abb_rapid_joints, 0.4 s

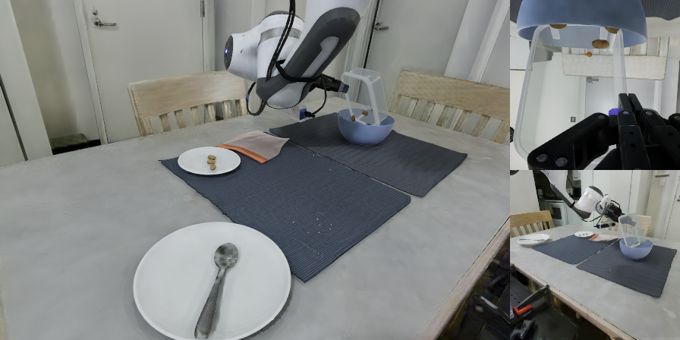R joints 27 68 -38 -71 -36 102 121, 665 -217 145, -24 -93 -27, 97 -24 -3, 4. Camera 194 504 324, 66 -59 -47, -65 -76 5
MoveAbsJ [26.5,68.3,-37.7,-71.4,-35.8,101.8,120.8], vmax, fine, tool0;
g_MoveTo 4.1;

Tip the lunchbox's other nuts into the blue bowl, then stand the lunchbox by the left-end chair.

MoveAbsJ [27.8,69.4,-39.2,-71.3,-36.3,102.5,122.5], vmax, fine, tool0;
g_MoveTo 0.0;
